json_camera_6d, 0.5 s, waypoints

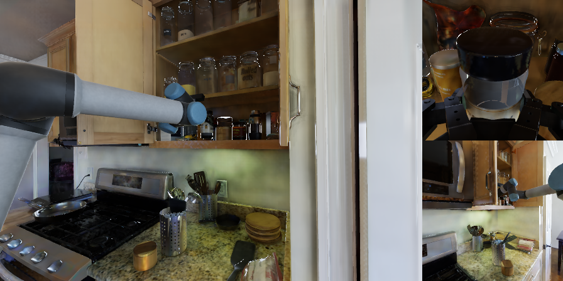R -26 -89 911, 43 37 82, 89 -1 -46, 55. Camera 518, -1 -100 0
{"arm": {"position": [-0.026, -0.089, 0.911], "rotation": [0.167, -0.928, 0.332, 0.887, -0.005, -0.462], "gripper": 0.055}}

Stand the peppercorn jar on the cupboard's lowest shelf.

{"arm": {"position": [-0.026, -0.092, 0.912], "rotation": [0.161, -0.929, 0.334, 0.890, -0.010, -0.456], "gripper": 0.014}}
